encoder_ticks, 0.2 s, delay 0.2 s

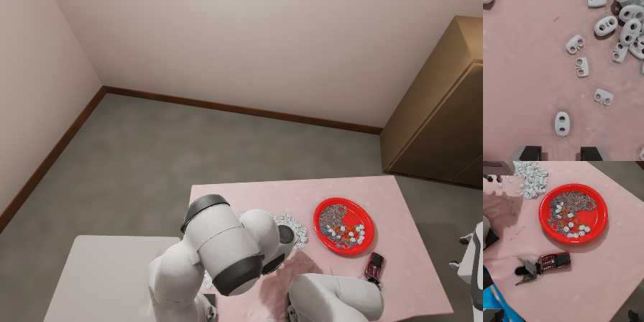R joints -7 -44 -62 -133 -20 102 -56, 113 -625 370, 21 24 -95, 74 -67 0, 78. L joints -67 18 4 -155 -10 173 -52, 191 -109 46, -1 0 -100, 70 -71 -1, 26. Camera -107 20 1199, 57 1 -82, -1 -100 -2
1966,1545,1343,531,1815,3205,1407,78,1290,2254,2090,281,1930,4018,1451,26

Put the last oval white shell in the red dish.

1966,1545,1343,531,1815,3205,1407,78,1318,2292,2069,289,1923,4051,1468,26
